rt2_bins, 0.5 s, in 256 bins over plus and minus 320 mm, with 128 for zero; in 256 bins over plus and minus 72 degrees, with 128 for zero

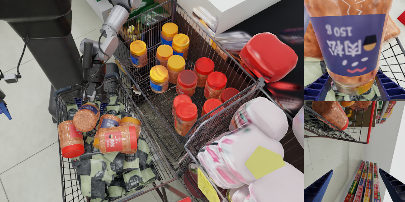R 330 -127 275, 77 56 -30, 22 20 95, 103. L 276 153 128, 65 -24 -72, -19 -97 15, 84. Camera 781 389 1142, -47 3 -88, 8 100 -1

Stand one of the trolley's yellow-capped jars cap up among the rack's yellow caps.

0 118 143 132 110 114 155 0 123 128 138 127 134 121 151
